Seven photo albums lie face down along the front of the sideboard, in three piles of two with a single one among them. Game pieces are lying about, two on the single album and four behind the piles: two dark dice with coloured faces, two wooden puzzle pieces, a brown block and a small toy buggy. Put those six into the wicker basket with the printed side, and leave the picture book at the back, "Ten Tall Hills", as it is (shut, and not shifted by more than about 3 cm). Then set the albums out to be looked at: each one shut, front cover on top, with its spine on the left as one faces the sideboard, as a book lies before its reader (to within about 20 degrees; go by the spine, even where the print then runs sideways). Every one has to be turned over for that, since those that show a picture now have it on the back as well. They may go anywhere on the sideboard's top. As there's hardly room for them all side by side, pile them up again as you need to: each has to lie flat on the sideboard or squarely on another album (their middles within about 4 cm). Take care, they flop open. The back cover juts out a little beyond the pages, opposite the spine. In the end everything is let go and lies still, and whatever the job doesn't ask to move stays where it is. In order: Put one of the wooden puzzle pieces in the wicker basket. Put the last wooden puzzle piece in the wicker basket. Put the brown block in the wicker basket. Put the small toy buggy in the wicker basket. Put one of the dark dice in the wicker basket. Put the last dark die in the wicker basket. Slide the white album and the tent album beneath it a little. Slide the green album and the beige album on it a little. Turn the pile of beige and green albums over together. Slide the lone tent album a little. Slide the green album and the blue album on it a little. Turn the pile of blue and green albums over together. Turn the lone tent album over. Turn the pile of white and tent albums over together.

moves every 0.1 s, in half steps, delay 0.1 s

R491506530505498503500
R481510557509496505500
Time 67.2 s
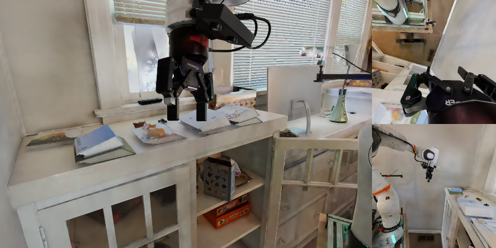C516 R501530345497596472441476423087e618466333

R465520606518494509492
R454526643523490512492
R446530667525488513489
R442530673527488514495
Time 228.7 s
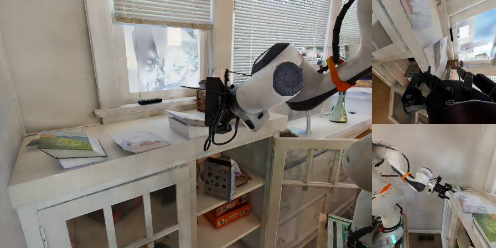C516 R521545432465541585509412546082e611473306

hold
hold
hold
hold
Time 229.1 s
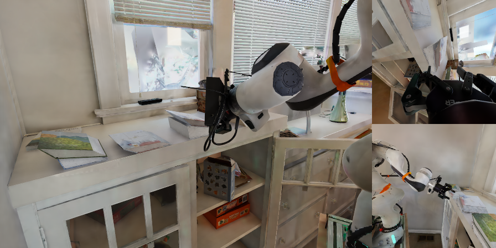C516 R521545432465541585509412546082e611473306

done
